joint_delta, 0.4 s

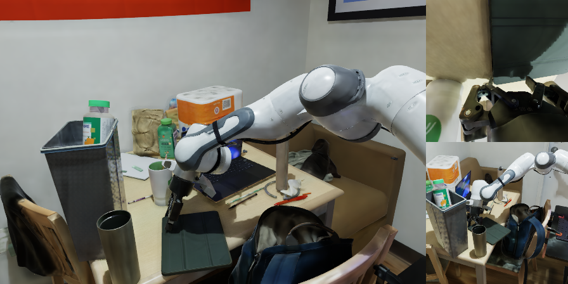R joints -17 69 38 -76 -12 139 -58, 713 225 13, -1 47 -88, -90 37 21, 89. Camera -45 495 612, 79 -48 -37, -53 -85 -4

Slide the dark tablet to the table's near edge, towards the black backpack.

R495476497453492511506500
